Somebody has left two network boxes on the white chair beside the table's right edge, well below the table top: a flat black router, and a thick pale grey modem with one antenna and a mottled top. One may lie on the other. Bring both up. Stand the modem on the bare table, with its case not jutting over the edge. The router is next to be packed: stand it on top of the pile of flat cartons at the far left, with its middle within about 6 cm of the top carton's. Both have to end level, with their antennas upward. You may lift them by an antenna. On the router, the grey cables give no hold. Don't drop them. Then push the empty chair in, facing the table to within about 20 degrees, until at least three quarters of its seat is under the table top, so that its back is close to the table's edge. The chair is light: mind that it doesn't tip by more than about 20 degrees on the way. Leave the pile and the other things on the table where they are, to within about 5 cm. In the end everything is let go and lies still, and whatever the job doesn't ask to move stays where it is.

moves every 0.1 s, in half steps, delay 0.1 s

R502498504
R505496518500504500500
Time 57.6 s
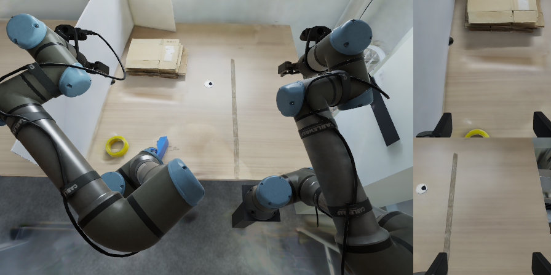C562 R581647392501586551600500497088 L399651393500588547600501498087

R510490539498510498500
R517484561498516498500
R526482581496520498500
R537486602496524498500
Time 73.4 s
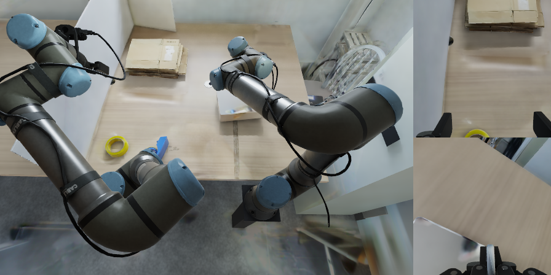C562 R571707422553585502546474415007 L399651393500588547600501498087

R504506500
R506508500
R506506500
R506508500
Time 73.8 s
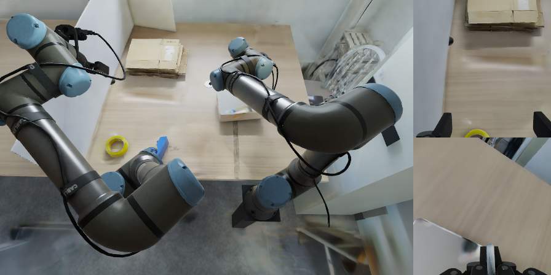C562 R571708422553585502546474415007 L399651393500588547600501498087

R504506500
R504506500
R502504500
R502504500
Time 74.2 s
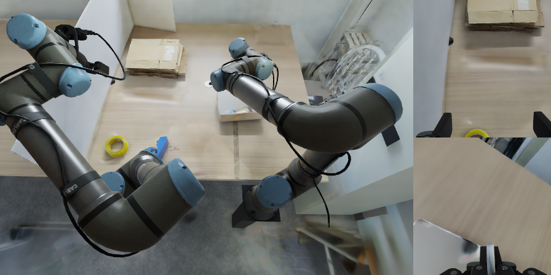C562 R572708422553585502546474415007 L399651393500588547600501498087

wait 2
R502504500500500500537
R502504500500500500537
R500500500500500500537
R500494502500500500525
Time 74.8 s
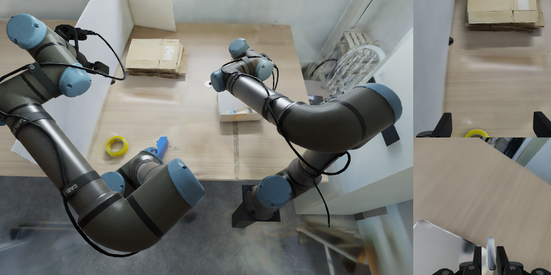C562 R572709422553585502546474415031 L399651393500588547600501498087

R500482504500500500513
R497472510
R495464512
R495464514
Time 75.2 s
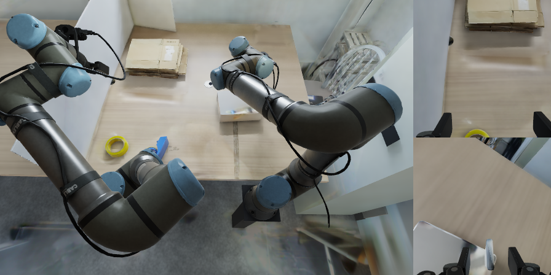C562 R572706423553585502546473415044 L399651393500588547600501498087

R497464512
R497468512
R497468510
R497466512
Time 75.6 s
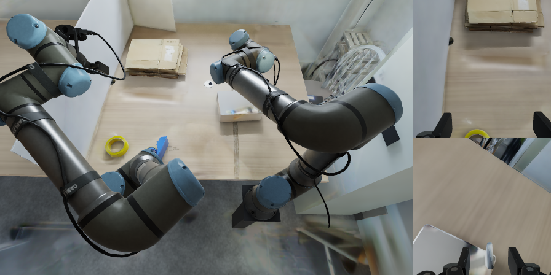C562 R571701424553585502546473415044 L399651393500588547600501498087

R497464512
R497464512
R495464512
R497468510
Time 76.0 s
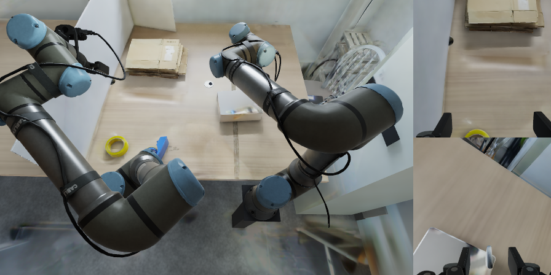C562 R571695426553585502546473415044 L399651393500588547600501498087

R498480508
R500492504
hold
R500496502
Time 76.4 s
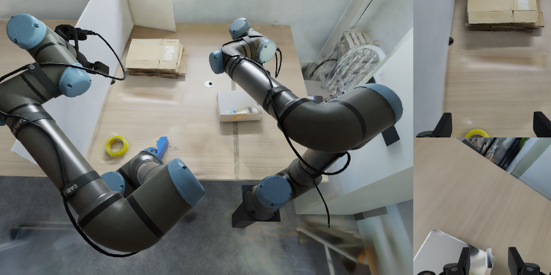C562 R571692427553585502546474415044 L399651393500588547600501498087

R500496502
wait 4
R504504506
R515514527502502502500
R533528556504504504500
R558546585506506508500
R582562607507508510500
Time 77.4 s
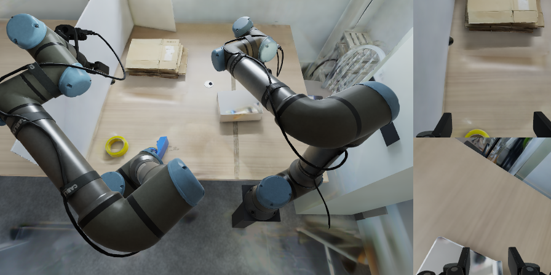C562 R575695433551586503545476414044 L399651393500588547600501498087

R614576622511510511500
R647588628514510509500
R682602626516510507500
R712612614518510505500
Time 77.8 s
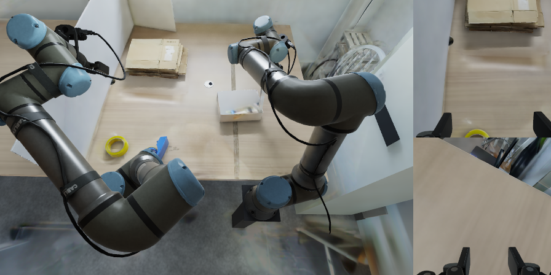C562 R601711458546589507540486410044 L399651393500588547600501498087

R741618595518512503500
R763622570518512499500
R774624541518512497500
R774622509518510493500
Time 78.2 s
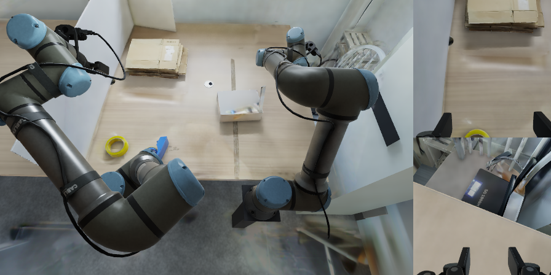C562 R641729472546588513534496406044 L399651393500588547600501498087

R765616480517510491500
R743608457515508489500
R711596443511508491500
R672580439509506490500
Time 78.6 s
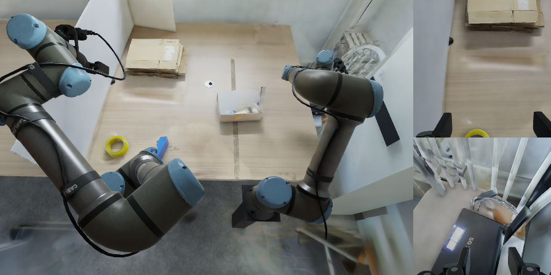C562 R688750468552583519529504404044 L399651393500588547600501498087

R627560447506506492500
R578538464504504494500
R533518484
R506506496
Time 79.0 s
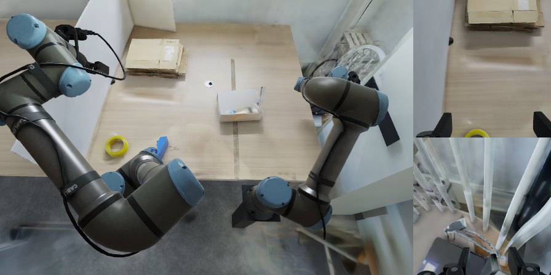C562 R710759460557580521526507404044 L399651393500588547600501498087

R498504500
R498504500
R498504498
hold
R498504498
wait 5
R498512502
R498524504
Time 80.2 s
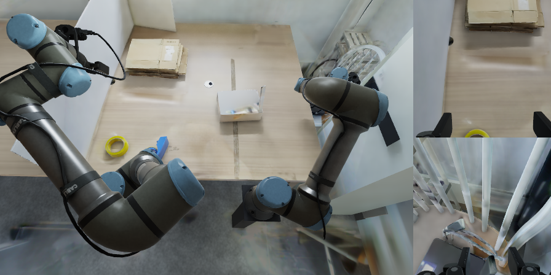C562 R710760459557580521526507404044 L399651393500588547600501498087

R496532504500498502500
R498528506
R498522506
R500520506
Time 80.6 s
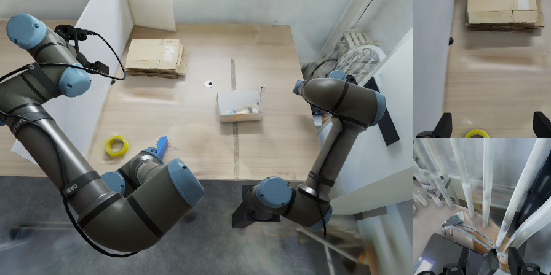C562 R709766460556580521526507404044 L399651393500588547600501498087

R500514504
R500514506502498500500
R502512504
R500514504
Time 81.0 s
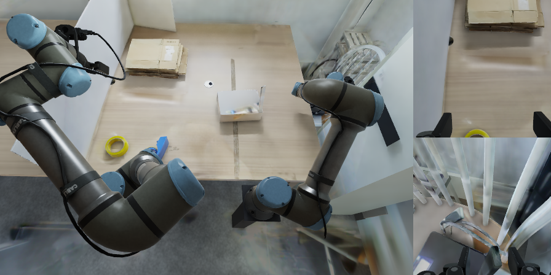C562 R709770460555580522527507404044 L399651393500588547600501498087

R502512502
R500510504
R500510504
R500508506
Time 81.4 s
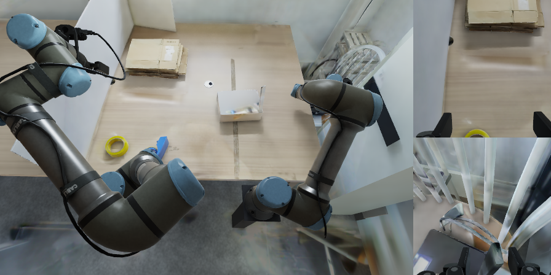C562 R709772460555580522527507404044 L399651393500588547600501498087

R502506504
R502504504
R502504504
R502504504
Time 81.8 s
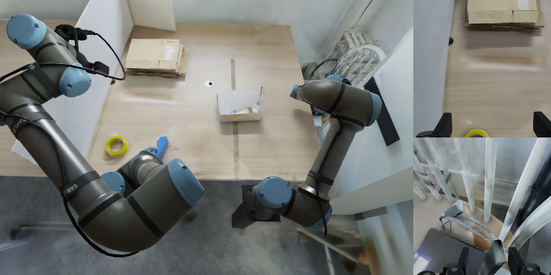C562 R708774460555580522527507404044 L399651393500588547600501498087

R502502504502500500500
R502502504
R500502504
R502504502
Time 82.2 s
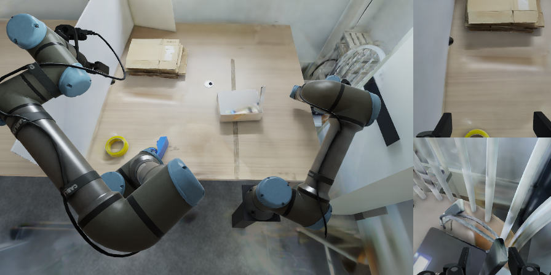C562 R708775461555580522527508404044 L399651393500588547600501498087

R502500504
R502502504
R502500504
R500502504
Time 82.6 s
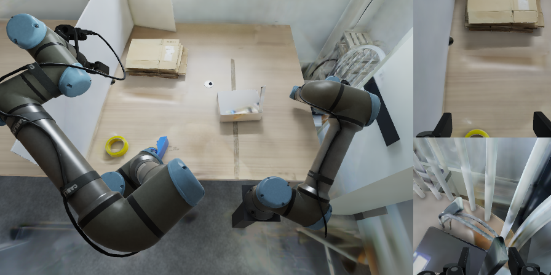C562 R708776461555580522527508404044 L399651393500588547600501498087

hold
R500500504
R502502502
R502502502
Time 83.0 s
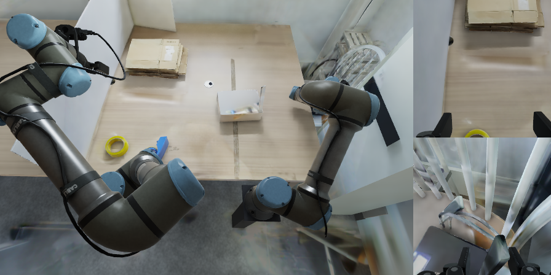C562 R708777461555580522527508404044 L399651393500588547600501498087

R502500502502498500460
R502498504502498500460
R502498502502498500460
R502500500500500500473
